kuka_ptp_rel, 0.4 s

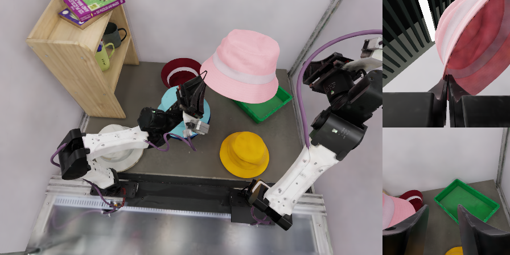R joints -35 65 108 -44 -37 15, 276 -362 537, 100 4 -3, 3 -96 -28, 40. L joints -62 86 63 67 3 73, 235 -62 514, 31 -65 69, 5 -71 -70, 0. Camera -164 -47 958, 47 3 -88, 7 -100 0

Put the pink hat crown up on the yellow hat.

R: PTP_REL {A1 0.17, A2 -0.11, A3 -0.49, A4 0.60, A5 0.29, A6 0.09}
R: GRIP(41.2)
L: PTP_REL {A1 -7.08, A2 13.45, A3 -3.06, A4 5.60, A5 0.63, A6 7.26}
